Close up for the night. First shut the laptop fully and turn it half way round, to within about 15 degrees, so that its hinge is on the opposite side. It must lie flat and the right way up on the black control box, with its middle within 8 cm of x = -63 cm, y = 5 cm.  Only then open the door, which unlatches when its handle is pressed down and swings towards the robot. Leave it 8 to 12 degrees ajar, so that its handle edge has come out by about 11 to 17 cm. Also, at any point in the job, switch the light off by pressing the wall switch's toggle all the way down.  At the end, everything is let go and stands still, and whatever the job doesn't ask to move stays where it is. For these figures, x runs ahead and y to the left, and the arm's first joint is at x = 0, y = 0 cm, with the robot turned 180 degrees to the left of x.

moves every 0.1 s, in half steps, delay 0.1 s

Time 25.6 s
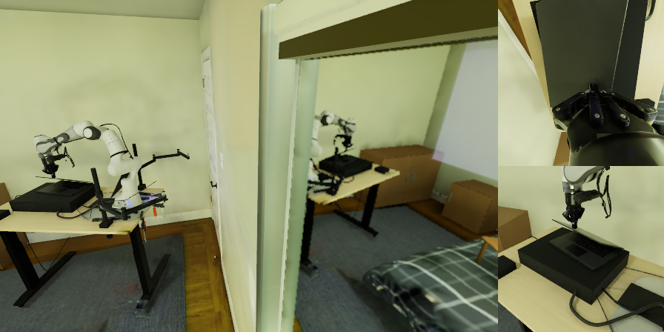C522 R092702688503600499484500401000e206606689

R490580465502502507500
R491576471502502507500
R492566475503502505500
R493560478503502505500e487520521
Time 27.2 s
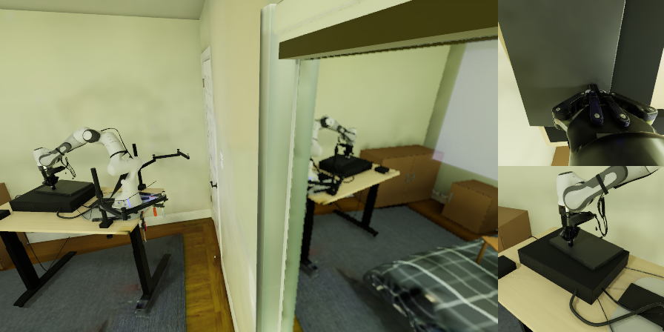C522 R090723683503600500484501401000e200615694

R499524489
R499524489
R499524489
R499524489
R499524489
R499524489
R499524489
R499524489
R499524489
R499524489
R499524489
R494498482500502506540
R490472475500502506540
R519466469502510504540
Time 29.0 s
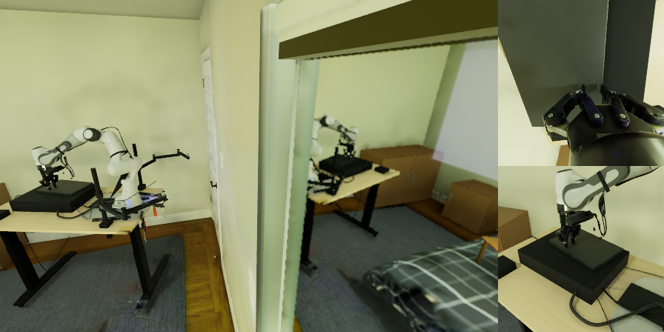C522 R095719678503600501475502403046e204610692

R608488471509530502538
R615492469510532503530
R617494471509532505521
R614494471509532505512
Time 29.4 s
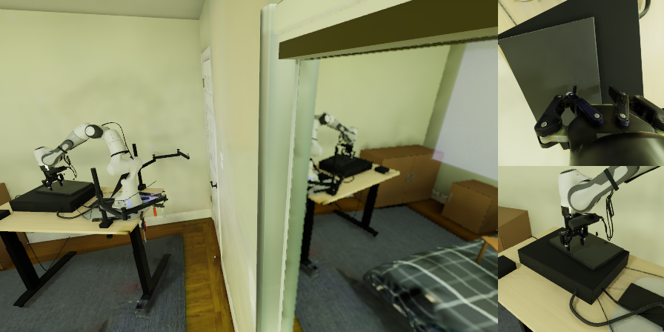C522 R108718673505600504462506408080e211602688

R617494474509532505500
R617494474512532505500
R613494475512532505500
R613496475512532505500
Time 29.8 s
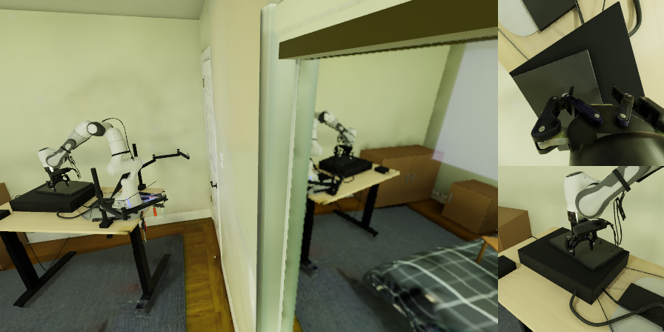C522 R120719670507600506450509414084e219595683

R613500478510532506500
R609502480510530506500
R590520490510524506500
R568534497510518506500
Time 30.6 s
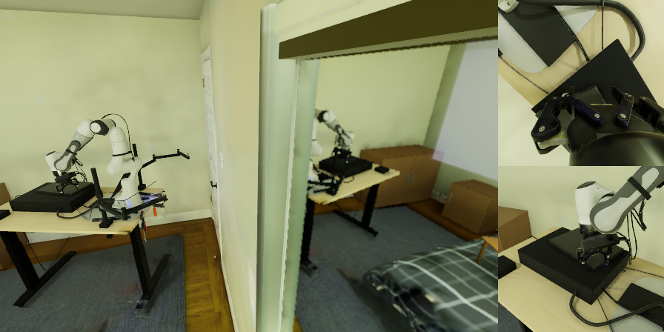C522 R141724665510599510434514426084e229589675

R503532505502502507500
R502532501500502506500
R503530500500502506500
R501530498502500507500
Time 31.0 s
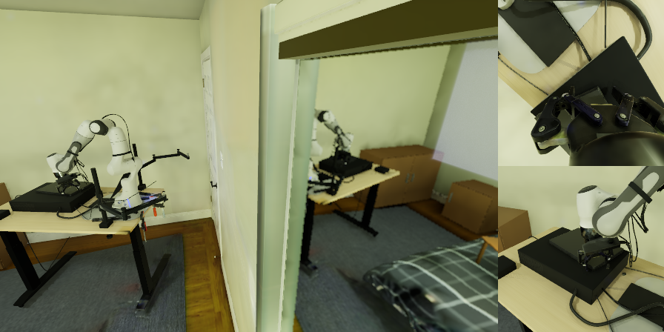C522 R141727666510599510434514426084e228590676

R501530498502500507500
R501530498502500507500
R503528497
R501522496
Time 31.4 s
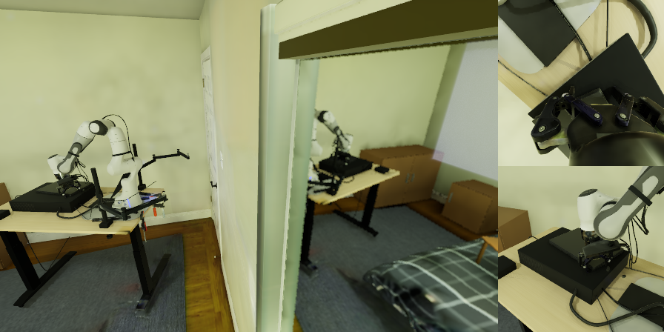C522 R141730666509599510434514426084e226591678

R502516494
R501512493
R504512493
R504512493
R504512493
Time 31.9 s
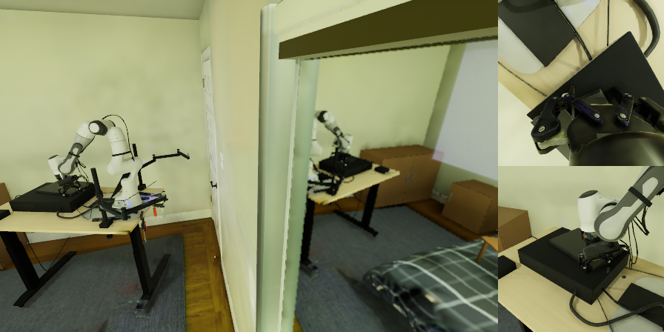C522 R141730667509599511434514426084e225591678

R505512494
R500500500500500500500
hold
hold
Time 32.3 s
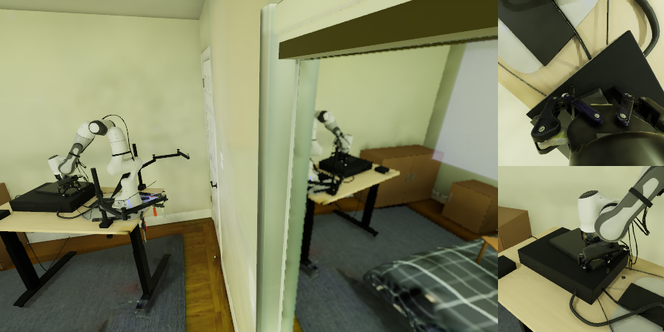C522 R140731667508599511434513426084e226591678

hold
R503498508
R508498515
R512496523500500497500
R514494530
R518494534
R520492535
R523492535498498496500
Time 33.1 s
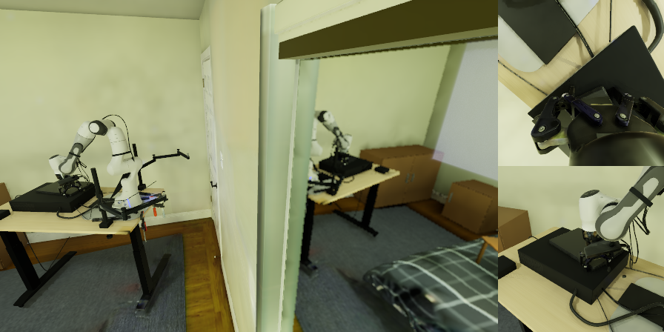C522 R140731669508599511433514427084e226591679

R525490535
R526488538500496497500
R528486545
R531484553
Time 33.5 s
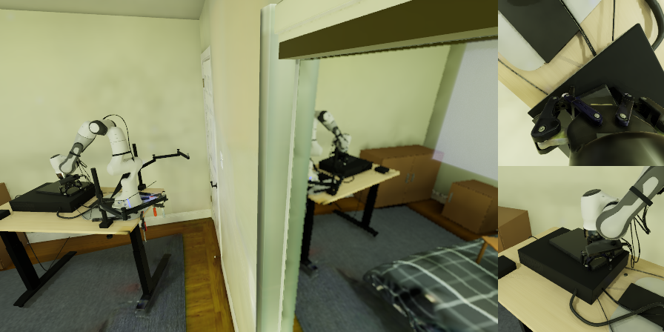C522 R141731670508599509435512425084e226591679

R533480560503498497500
R537478568504496498500
R537478576505496497500
R539478583507492498500
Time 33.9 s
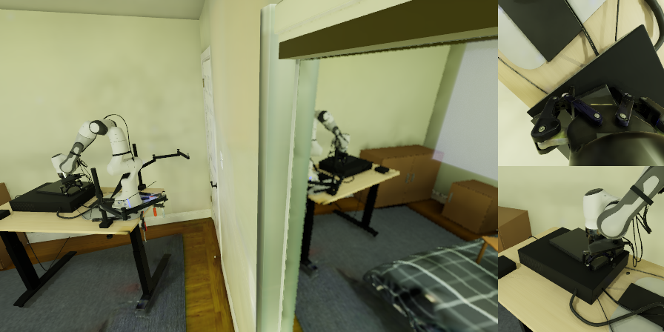C522 R142730673508599508437511423084e227590679

R540478589507490498500
R500500500500500500500
R500500500500500500500
hold
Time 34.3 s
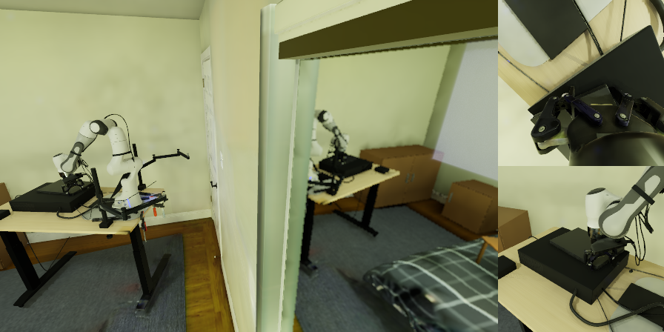C522 R142730674508599508439511422084e228590679

hold
hold
R497498500
R497496500
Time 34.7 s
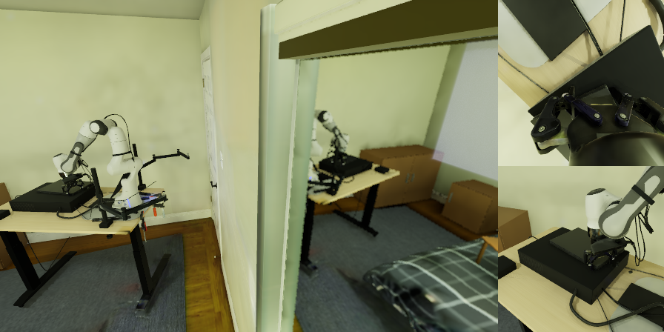C522 R142730673508599508438511422084e228590679

R505496497503492500500
R514496493506486500500
R518494497506484500500
R523496504506484500500
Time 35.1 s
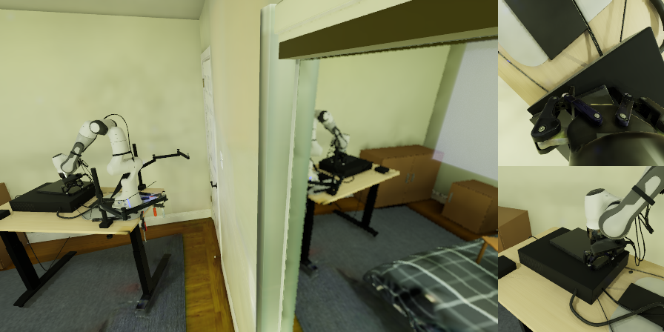C522 R143730672508599509441512420084e228590679

R523492517506486500500
R522488527504490501500
R522486532504492501500
R519484537503492500500
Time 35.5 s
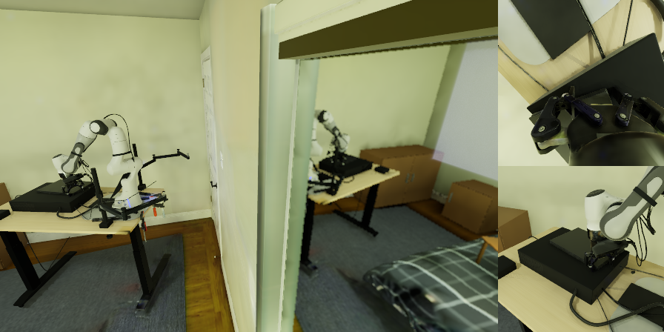C522 R144730673508599511444513418084e228590678

R519484537502492501500
R519482540502494501500
R521480547
R523476556
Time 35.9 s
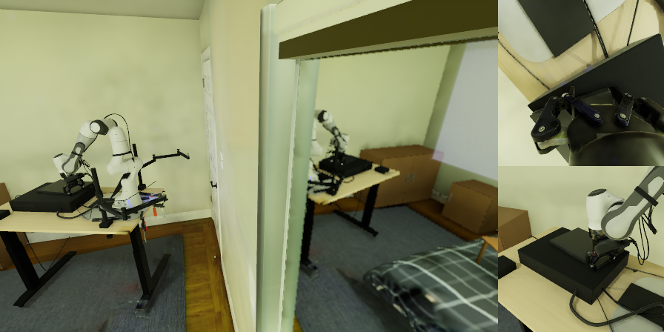C522 R144730674508599511447513416084e229589678

R525474563504496501500
R526474572504494501500
R528476579504492501500
R528476584504490501500
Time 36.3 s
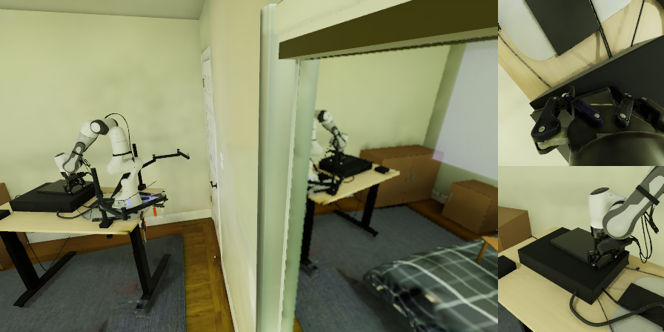C522 R145729677507599510450513414084e231589677

R530478591504488501500
R530480597504488501500
R500500500500500500500
R500500500500500500500
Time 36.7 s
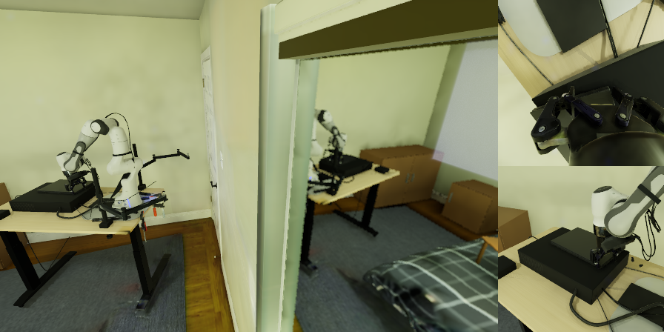C522 R146728680507599510455512412084e232588677

R498502487
R498502490
R498500490
R497500495
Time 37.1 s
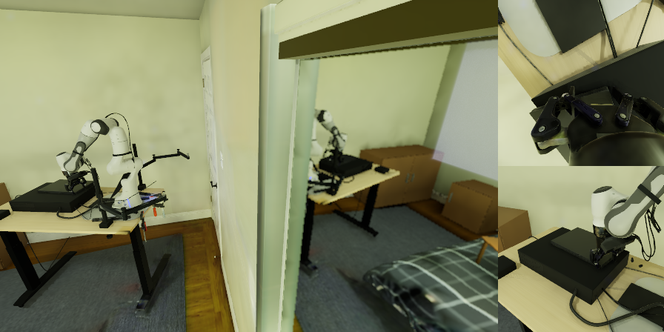C522 R146729679507599510453512412084e232588677

hold
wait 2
R502504491501502498500
R506508487503506500500
R509510492503506500500
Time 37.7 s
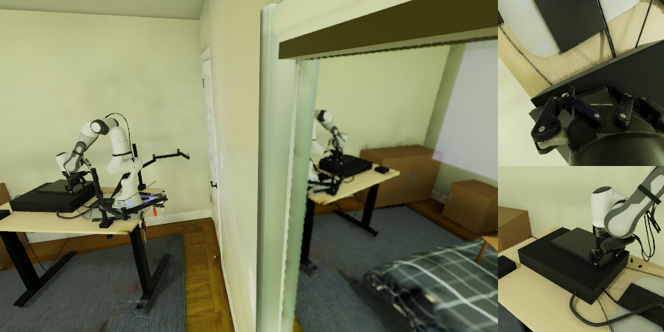C522 R145729678507599511453513413084e232588677

R511510499
R512504513
R515500523
R516496534
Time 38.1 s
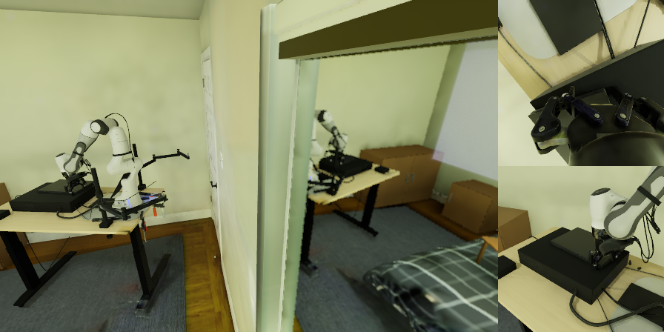C522 R146730677507599511451513414084e231589677

R519492542503498500500
R520486551503494500500
R522480558503492500500
R528478571503490500500
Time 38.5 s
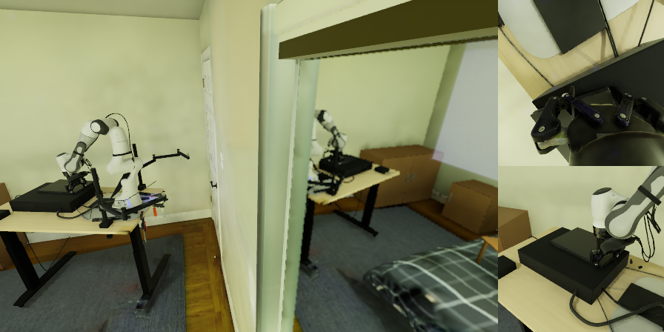C522 R146730680507599511452513413084e232588678

R534476587503488500500
R538474603504484501500
R542474614504482501500
R500500500500500500500
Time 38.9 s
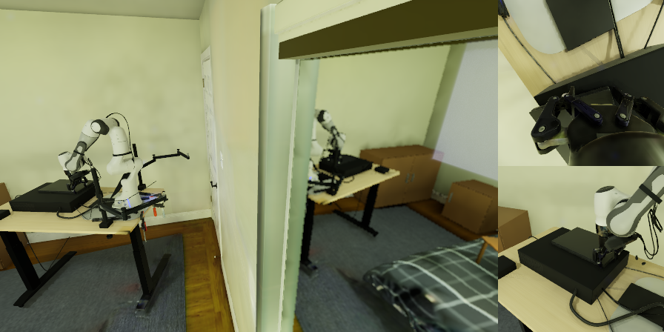C522 R146729683507599510458512410084e233588677

R500500500500500500500
hold
hold
hold
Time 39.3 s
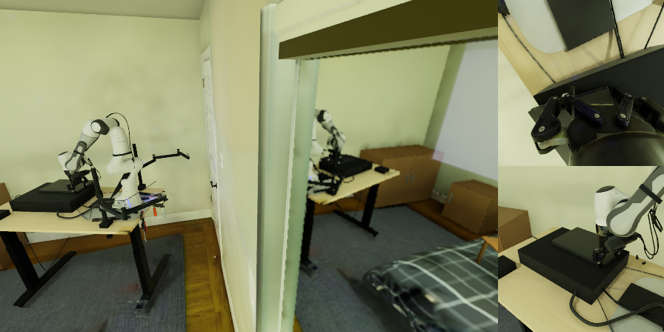C522 R146729682507599510459512410084e233588677

hold
R507470501
R517440499
R501410508499500502500
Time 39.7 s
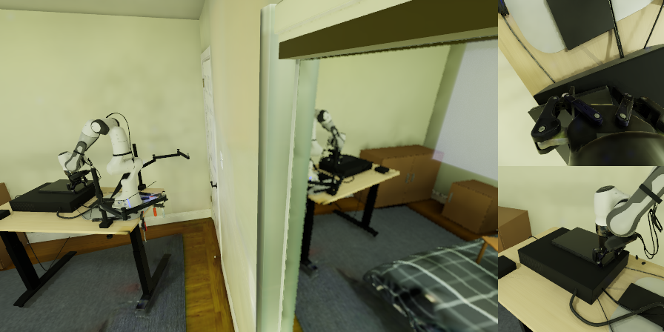C522 R146728682506599509458511410084e234587676

R485386524500500503500
R462408539502500507500
R445442546499500507500
R437476546496500507500
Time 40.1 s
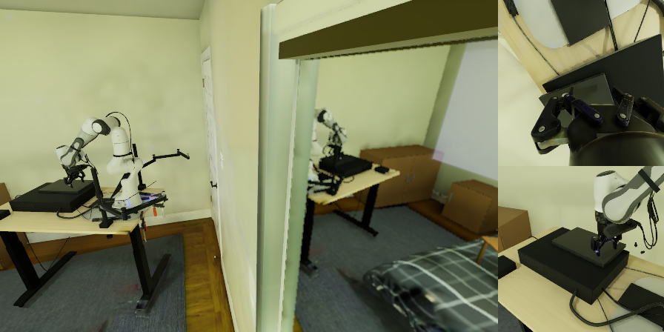C522 R140714686502599511456511411084e238586672

R452494538
R445504540493498502500
R434508544495498503500
R420506548495500506500
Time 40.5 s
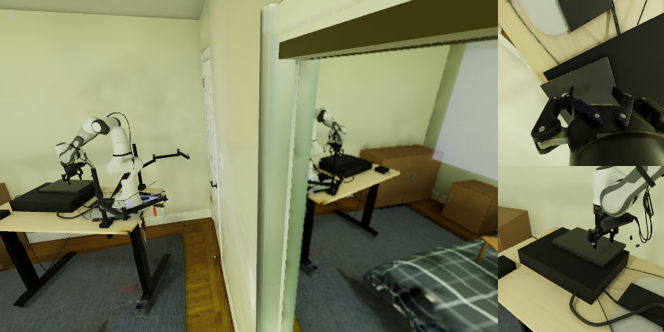C522 R132713692499599510456508411084e235587677

R436506538495502503500
R432508537493502505500
R428506538495502506500
R418504543496502507500
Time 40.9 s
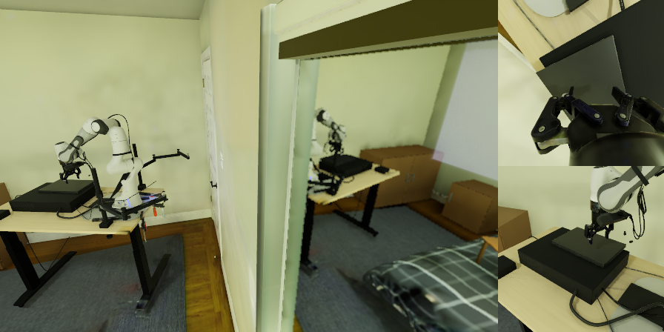C522 R123713697496600508455505411084e229590684

R435504534498502506500
R432506534496502507500
R426506534496502507500
R415504541496500507500
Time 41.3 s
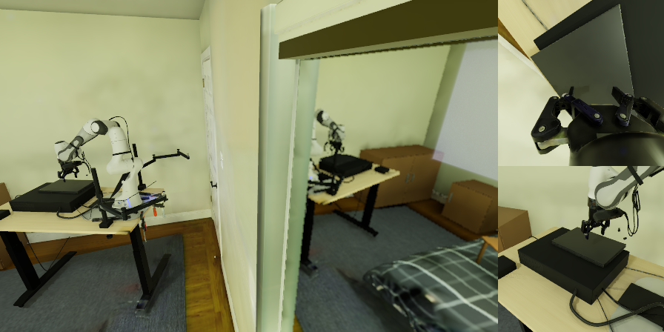C522 R113713703491599507453502412084e224595691

R430506530498500506500
R427508533498500506500
R423508535498500506500
R415504541498500509500
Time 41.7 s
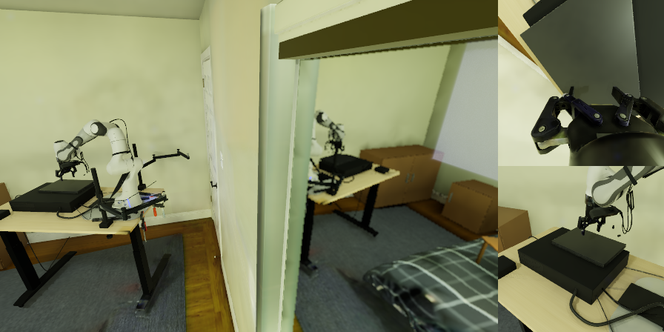C522 R101713710486599506452498412084e218600697

R433504532
R429506534498500506500
R425506536498500506500
R414504542498498506500e443554512
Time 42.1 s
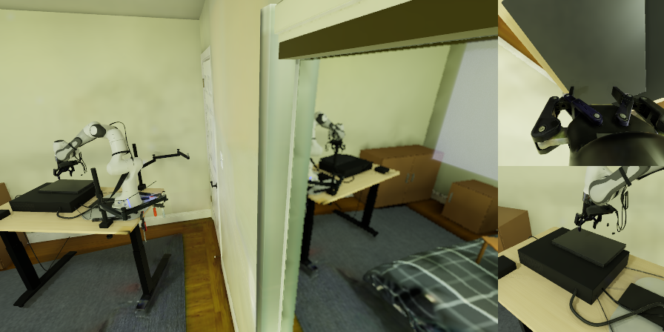C522 R091714715482598504450495413084e213606701

R433506532e452544504
R429506531500496503500
R424504530496496505500
R415500535498496506500
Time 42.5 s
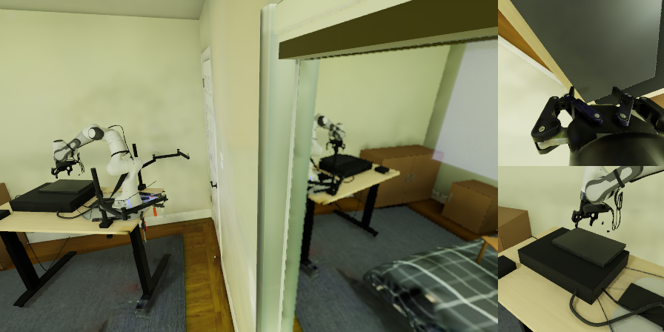C522 R081714722478597505449493414084e207613703

R433502529496496505500
R430506530496496505500
R423506532496496505500
R415506535498496506500
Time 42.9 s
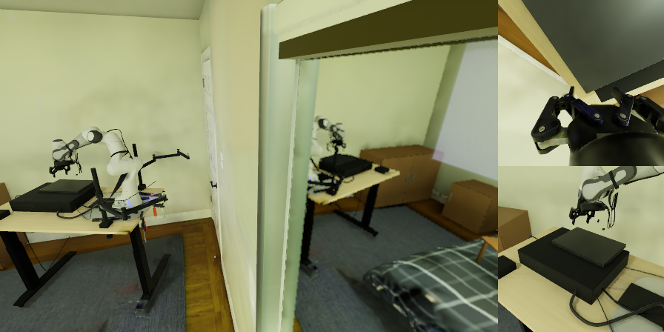C522 R071714728474596504448490415084e201621705

R428506526497496503500
R444526513497496503500
R458538503497494500500
R469544500497494500500
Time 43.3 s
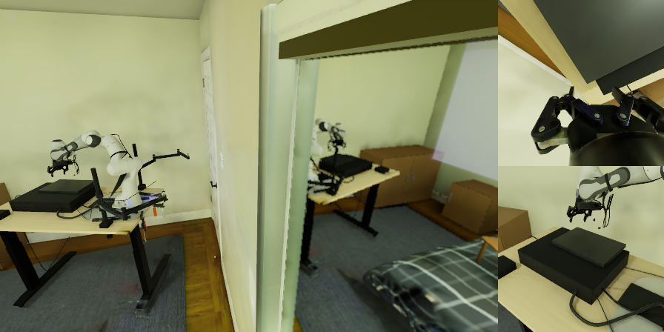C522 R063717732471596503448487416084e196629706

R476530498500494500500
R483524496500494500500
R487518494503492500500
R490516494503492500500
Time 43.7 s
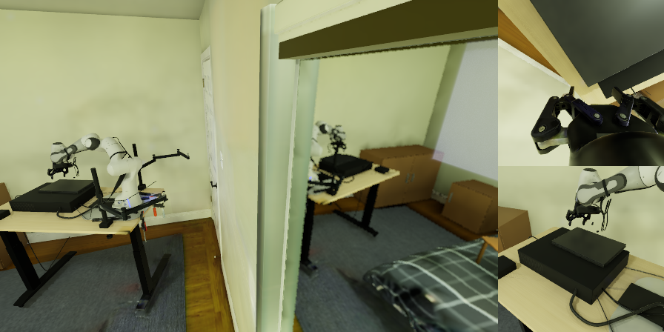C522 R062723732472596502447486416084e194634706

R491516492503492500500
R490516494503492500500
R490516494503494503500
R490516494503494503500
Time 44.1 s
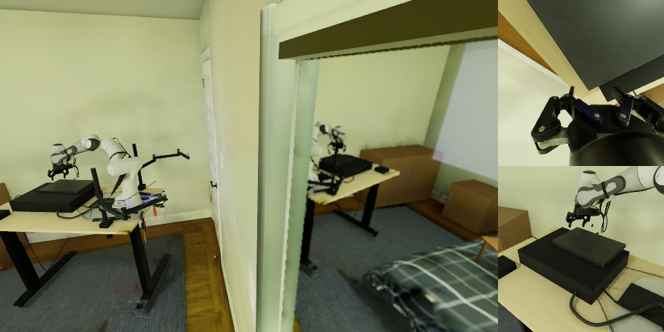C522 R062726732472596501447486416084e193636706

R488512495503494503500
R488506495504494501500
R488500495503494503500
R488496495505494504500
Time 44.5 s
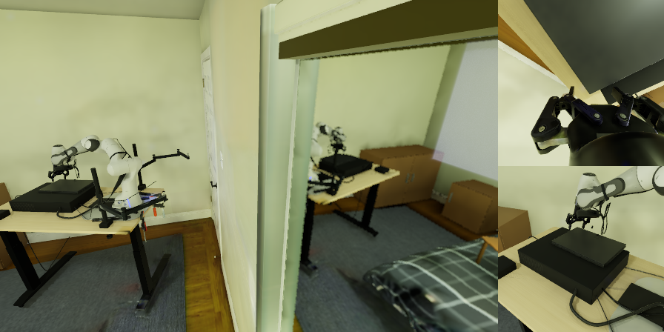C522 R062728732473596501447486416084e193637706

R490496497505494504500
R490496497503494503500
R493498496504494501500
R495496496
